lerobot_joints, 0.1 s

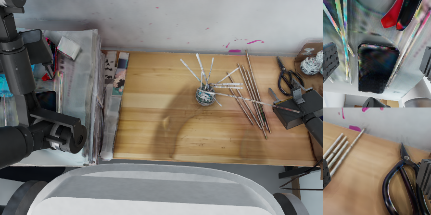R joints -120 73 106 -109 81 34 -70, 459 -390 54, 85 35 -40, 40 -91 6, 80. L joints -115 -108 98 -116 12 156 -21, 388 366 229, -24 -7 -97, 26 -97 1, 80. Camera 62 -3 1022, 30 1 -95, 5 -100 0
{"right_j1.pos": -120.4, "right_j2.pos": 73.1, "right_j3.pos": 106.2, "right_j4.pos": -108.9, "right_j5.pos": 80.7, "right_j6.pos": 34.3, "right_j7.pos": -70.3, "right_grip.pos": 100, "left_j1.pos": -115.5, "left_j2.pos": -108.1, "left_j3.pos": 98.0, "left_j4.pos": -115.5, "left_j5.pos": 11.7, "left_j6.pos": 155.9, "left_j7.pos": -21.3, "left_grip.pos": 100}

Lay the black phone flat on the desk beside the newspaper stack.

{"right_j1.pos": -127.7, "right_j2.pos": 76.6, "right_j3.pos": 102.8, "right_j4.pos": -111.0, "right_j5.pos": 88.5, "right_j6.pos": 28.0, "right_j7.pos": -80.5, "right_grip.pos": 100, "left_j1.pos": -115.5, "left_j2.pos": -108.1, "left_j3.pos": 98.0, "left_j4.pos": -115.5, "left_j5.pos": 11.7, "left_j6.pos": 155.9, "left_j7.pos": -21.3, "left_grip.pos": 100}
